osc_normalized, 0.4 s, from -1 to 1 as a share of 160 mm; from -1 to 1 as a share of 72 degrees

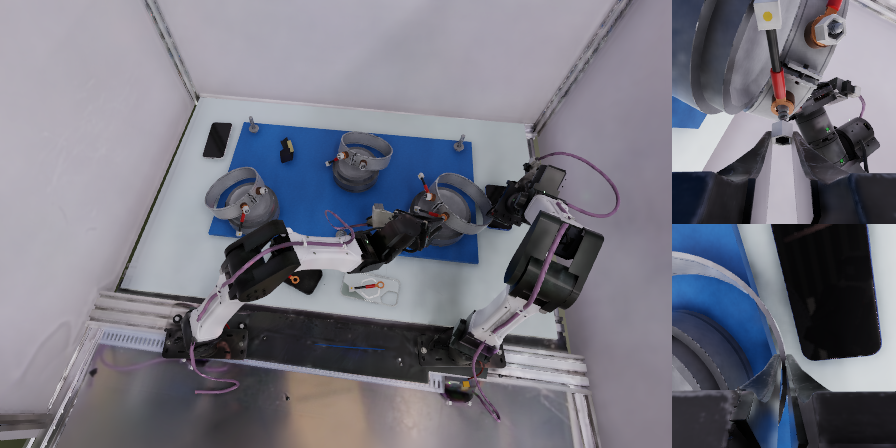R 362 -428 57, 58 4 -81, -35 -89 -30, 5. L 289 -252 124, 68 -62 -39, 48 -2 88, 15. Camera -149 -25 937, 47 3 -88, 3 -100 -1

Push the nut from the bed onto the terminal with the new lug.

[0.000, 0.000, 0.000, 0.000, 0.000, 0.000, 1.00, 0.006, -0.006, 0.006, -0.005, -0.007, 0.002, 1.00]
